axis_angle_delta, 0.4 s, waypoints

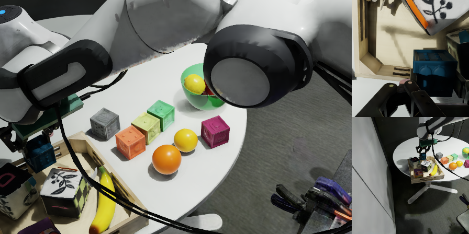R 762 152 110, 6 0 -100, 21 98 1, 51. Camera 121 525 824, 42 -60 -68, -82 -57 0

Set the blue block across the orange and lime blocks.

position: -4.9 -8.6 6.7; rotation: -0.05 0.18 0.98 4.8; gripper: 1.2
